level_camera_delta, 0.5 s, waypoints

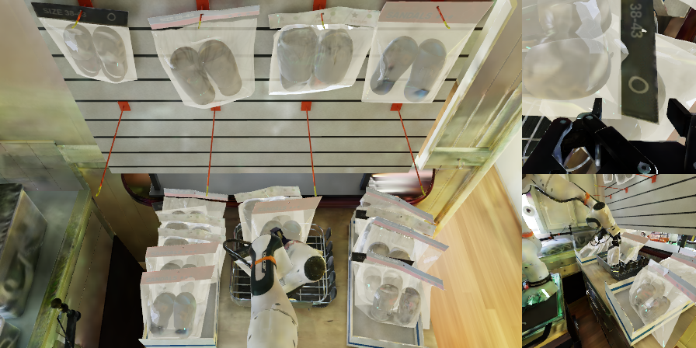R 65 1268 632, -26 76 60, -46 -64 61, 68. Camera 1504, 0 80 59, 100 0 0

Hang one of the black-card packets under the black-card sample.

R496510510500501500499
